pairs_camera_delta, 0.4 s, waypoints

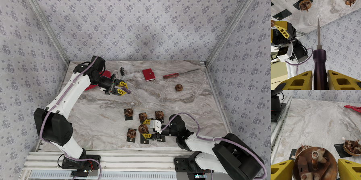R 52 217 781, -95 3 31, 11 -89 44, 53. L -53 1 724, 86 34 39, 27 -93 23, 17. Camera 868, 1 -54 -84

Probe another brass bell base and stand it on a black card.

R: position x=+5 y=+38 z=+27 rotation rx=-4.2 ry=+2.6 rz=-2.5 grip=-15 | L: position x=+0 y=+0 z=+4 rotation rx=-0.4 ry=-0.2 rz=+0.0 grip=-17
